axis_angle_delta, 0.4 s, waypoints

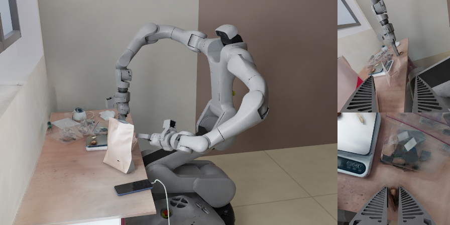R 237 -276 18, 9 1 -100, 4 -100 -1, 27. L 196 106 118, 22 -92 -32, -89 -5 -46, 103. Base. Camera 664 1619 834, -34 -88 -34, -93 36 0

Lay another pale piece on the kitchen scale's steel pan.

right position: 0.1 0.0 0.0; rotation: -0.54 -0.75 0.37 0.2; gripper: 2.0
left position: 0.0 0.0 0.0; gripper: 10.4
base: 0.0 0.0 0.0
